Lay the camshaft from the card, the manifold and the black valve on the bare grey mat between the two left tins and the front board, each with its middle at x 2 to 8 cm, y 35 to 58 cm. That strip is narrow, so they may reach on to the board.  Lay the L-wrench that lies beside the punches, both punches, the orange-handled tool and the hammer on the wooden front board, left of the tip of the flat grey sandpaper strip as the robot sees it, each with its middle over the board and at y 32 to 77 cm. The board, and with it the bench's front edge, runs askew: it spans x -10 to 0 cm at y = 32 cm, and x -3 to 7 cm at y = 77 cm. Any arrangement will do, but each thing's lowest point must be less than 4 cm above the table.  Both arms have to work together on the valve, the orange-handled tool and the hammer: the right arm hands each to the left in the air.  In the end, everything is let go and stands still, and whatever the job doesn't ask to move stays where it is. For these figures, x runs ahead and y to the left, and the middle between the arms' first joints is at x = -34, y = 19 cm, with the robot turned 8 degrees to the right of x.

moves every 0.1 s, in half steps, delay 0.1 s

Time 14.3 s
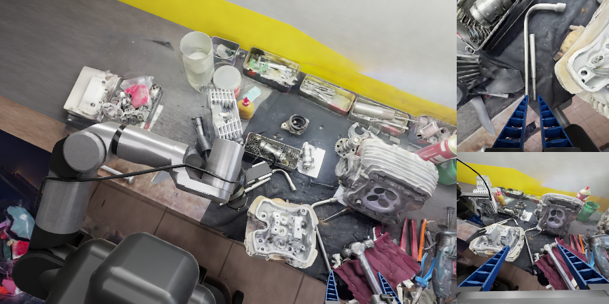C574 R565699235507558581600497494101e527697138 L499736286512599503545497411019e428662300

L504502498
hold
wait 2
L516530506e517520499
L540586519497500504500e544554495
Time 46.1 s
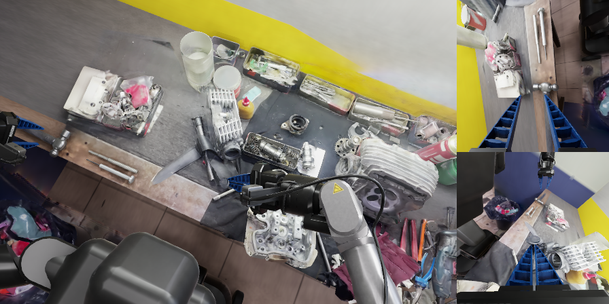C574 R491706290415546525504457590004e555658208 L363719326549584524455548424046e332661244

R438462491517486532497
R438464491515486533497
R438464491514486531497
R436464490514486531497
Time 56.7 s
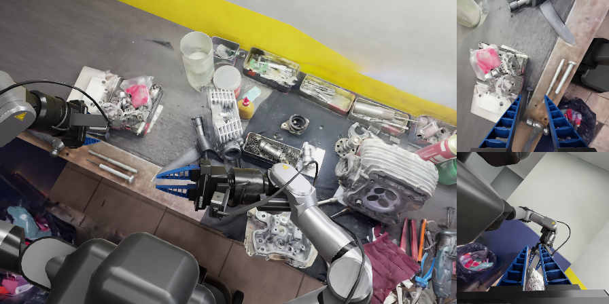C574 R455683285402479501515433573022e554673231 L403722329530595512498513401045e340662275

R518528514494504483500e498476492
R524534518494506478500e498470490
R530534521495508476500e496466486
R538536524494510474500e496464482
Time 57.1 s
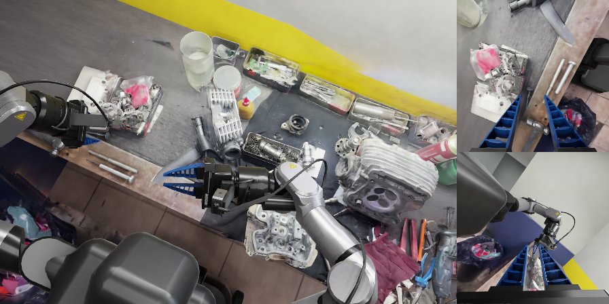C574 R459690289400493505508435576022e553667229 L403722329530595512498513401045e340662275

R551538529493514470500e494460478
R564538532492516468500e494458474
R575534533492520468500e493456470
R587528534492524468500e493456466
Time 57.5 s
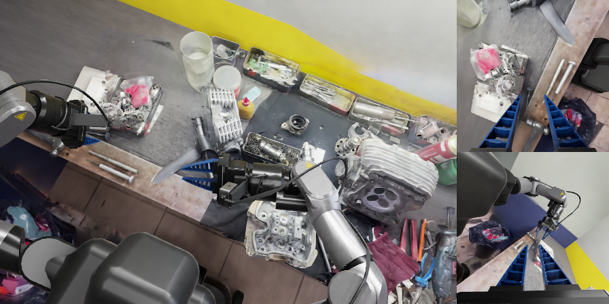C574 R471698295403516516503439579022e552659224 L403722329530595512498513401045e340662275

R600520535491528467500e492456460
R614512535492530468500e490458456
R627504531493534470500e491462453
R637496524494538472500e492466446
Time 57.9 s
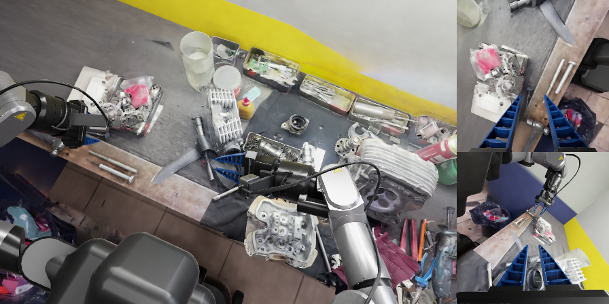C574 R494702301414539533507445583022e550651215 L403722329530595512498513401045e340662275

R645484518494542474500e493470442
R655476509494544478500e493474442
R659470500496546482500e494480439
R664468487496550486500e495488438
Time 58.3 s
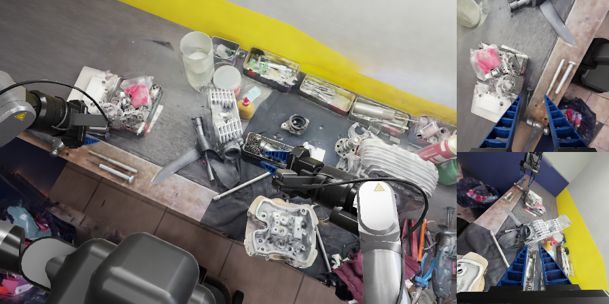C574 R525700303436554555525447581022e549646204 L403722329530595512498513401045e340662275

R663464476496550491500e497494437
R661464467497550495500e500502438
R657470457499552498500e500508438
R652478447500552504500e501514442
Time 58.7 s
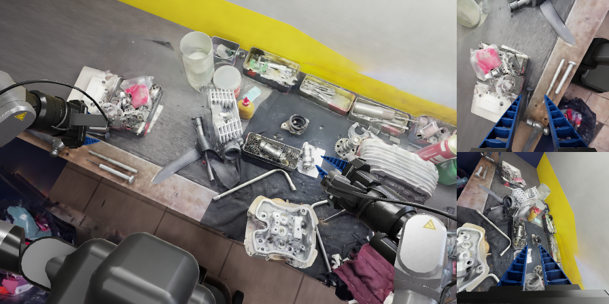C574 R558694296462559572551449569022e549646192 L403722329530595512498513401045e340662275

R643484442501550506500e504520447
R636494436500548509500e507526453
R624504435500546513500e509530458
R616516437499544516500e510532464
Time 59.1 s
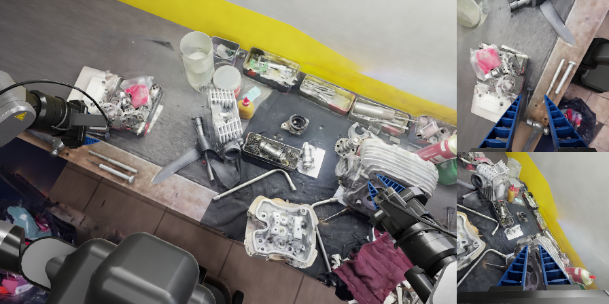C574 R587694283486558580576455547022e550651182 L403722329530595512498513401045e340662275

R604526438500542518500e513534472
R593536443500538518500e513536476
R582542448498536519500e514536482
R574548454496534520500e515536489
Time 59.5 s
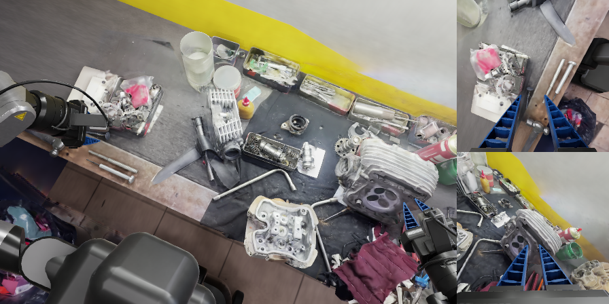C574 R607701271501560580592467523022e552657177 L403722329530595512498513401045e340662275

R564550461497532517500e514534493
R555552467497528517500e513532499
R547550473495526518500e514530507
R543550480494524516500e513526509
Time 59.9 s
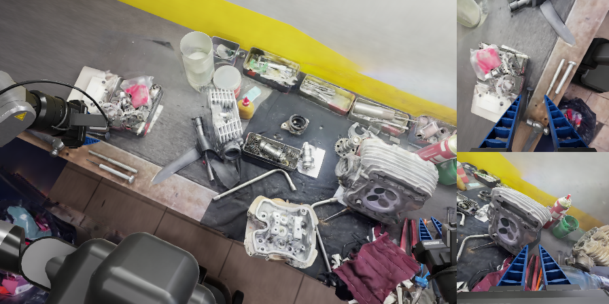C574 R619713263511564576598480502022e555664176 L403722329530595512498513401045e340662275

R537546485494522511500e512522512
R533544487493520510500e510518513
R530538488493518510500e511518515
R527534492493518508500e510516517
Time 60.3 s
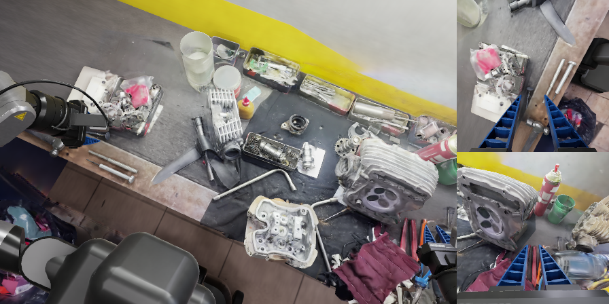C574 R627722259517568571599488488022e557667178 L403722329530595512498513401045e340662275

R526528494494516505500e508512516
R522522496494514505500e508510516
R522518494494512505500e508508516
R518514496495510503500e505504515
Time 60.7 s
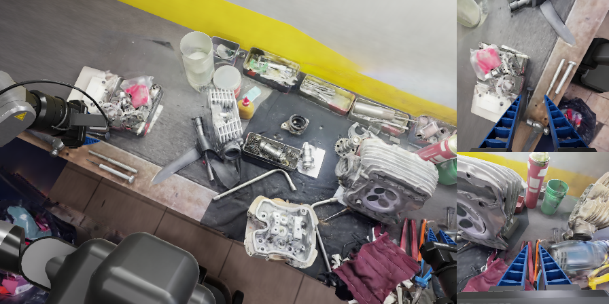C574 R632727258522572565597491478022e559670181 L403722329530595512498513401045e340662275

R516510497496510502500e503500512
R514508498496508502500e502498510
R513504499497506499500e502498510
R507502501e501496506
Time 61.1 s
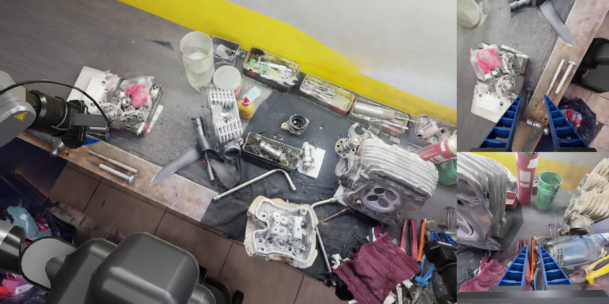C574 R635728257525574562596491472022e559670183 L403722329530595512498513401045e340662275

R503500501498502501500e501496506
Re500496504
R500498504
hold
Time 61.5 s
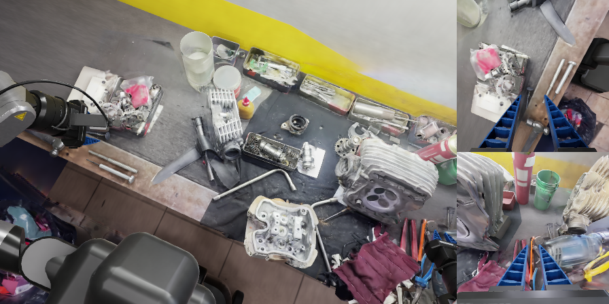C574 R636728257526575561595491471022e560670184 L403722329530595512498513401045e340662275

hold
hold
hold
R505526511e505508515
R514584529497502504500e516530548
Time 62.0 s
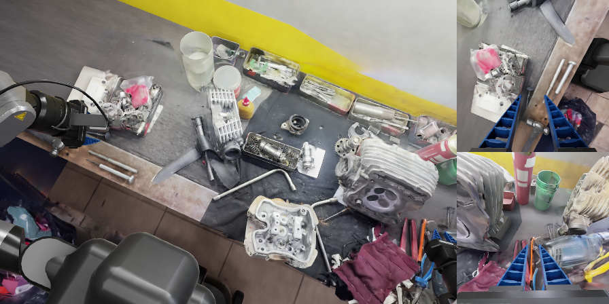C574 R636729258526574562595491471022e560672187 L403722329530595512498513401045e340662275

R516638534492506506500e521554572
R511630519489506505500e516554559
R504568500492502502500e506528526
R505514496
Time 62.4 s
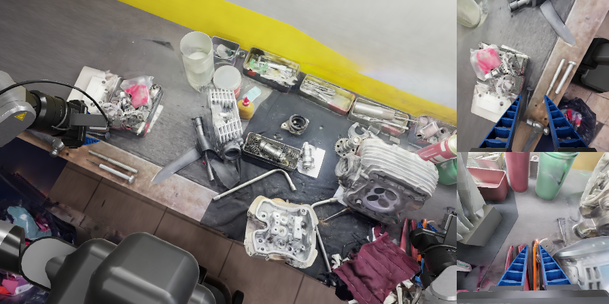C574 R638751263524578558595493469022e563679196 L403722329530595512498513401045e340662275

R504498498
hold
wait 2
R501502497500502500495
R501504497500502500495
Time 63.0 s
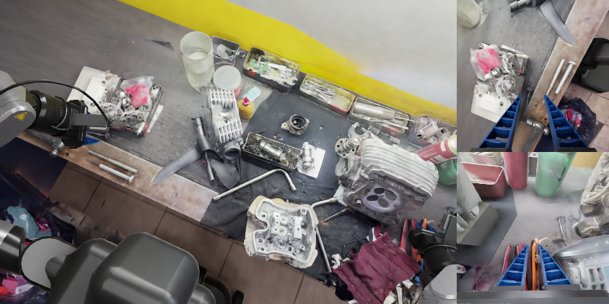C574 R638751263525578558595492468020e563679196 L403722329530595512498513401045e340662275

R500502500500500500480
R500500500500500500482
R500502500500500500491
R500502500500500500491
